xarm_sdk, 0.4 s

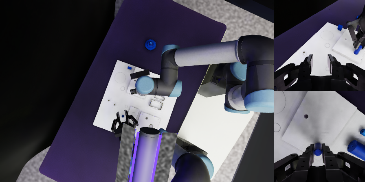R 390 23 65, 1 0 -100, -77 -63 -1, 15. L 431 181 127, 51 -61 -61, -77 -64 0, 29. Camera 373 134 1343, 3 -7 -100, -91 -42 0
right.set_servo_cartesian([390.4, 23.0, 65.2, -179.7, -0.3, -50.7])
right.set_gripper_position(147)
left.set_servo_cartesian([430.7, 181.1, 126.8, -179.7, -52.4, -50.7])
left.set_gripper_position(295)

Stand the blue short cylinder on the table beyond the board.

right.set_servo_cartesian([389.9, 22.9, 89.1, -179.7, -0.3, -50.6])
right.set_gripper_position(1)
left.set_servo_cartesian([430.6, 181.0, 126.9, -179.7, -52.5, -50.7])
left.set_gripper_position(293)
